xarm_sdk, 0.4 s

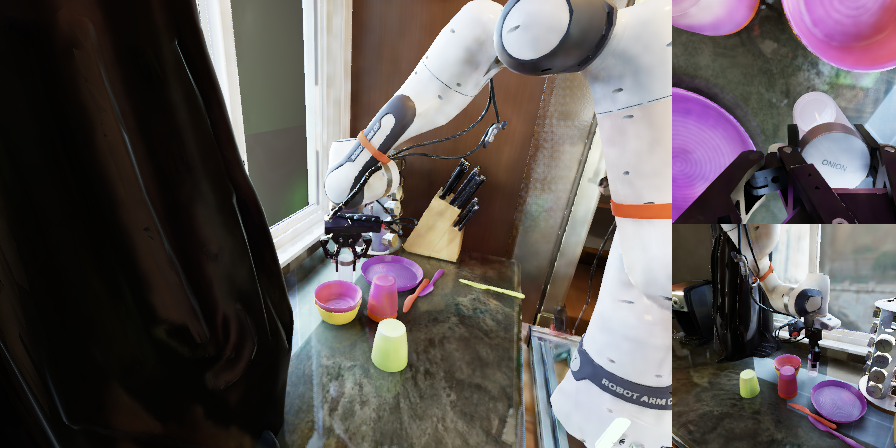R 552 -169 75, 0 1 -100, 88 47 0, 43. Camera 234 544 534, 40 -83 -39, -90 -44 0
arm.set_servo_cartesian([552.5, -168.6, 74.7, -179.9, -0.5, 118.3])
arm.set_gripper_position(420)

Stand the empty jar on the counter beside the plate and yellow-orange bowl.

arm.set_servo_cartesian([561.6, -172.8, 66.8, -179.8, -0.2, 117.6])
arm.set_gripper_position(29)
